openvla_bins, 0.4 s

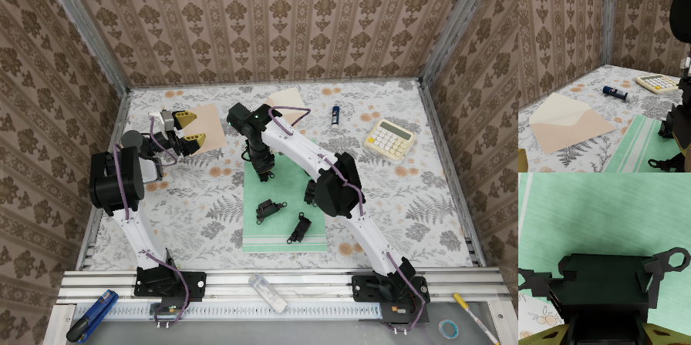R 4 -33 999, 3 37 93, 38 86 -35, 31. L -185 -137 951, 91 -41 9, 40 77 -51, 77. Camera 943, -5 -48 -88

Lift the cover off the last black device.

127 110 94 143 115 133 0 128 128 128 128 128 128 209
